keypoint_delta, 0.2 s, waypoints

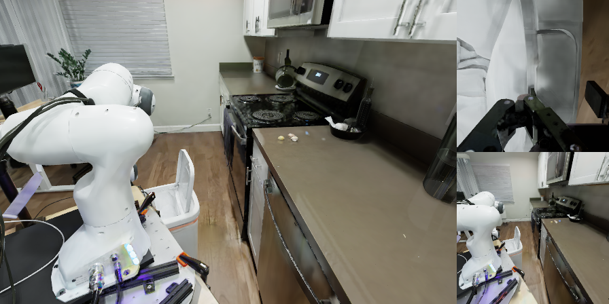R -538 818 855, -7 99 -14, -92 -12 -37, 53. Camera 458, 0 47 88, 100 0 0

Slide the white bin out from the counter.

R486501492497502507488498507
